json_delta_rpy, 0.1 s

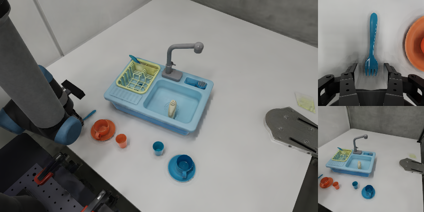R 321 221 30, 12 0 -99, 0 -100 0, 40. Camera 171 -317 742, 47 36 -81, 61 -79 0

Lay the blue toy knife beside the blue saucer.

{"arm": {"position": {"x": 0.4, "y": 0.3, "z": 2.7}}}
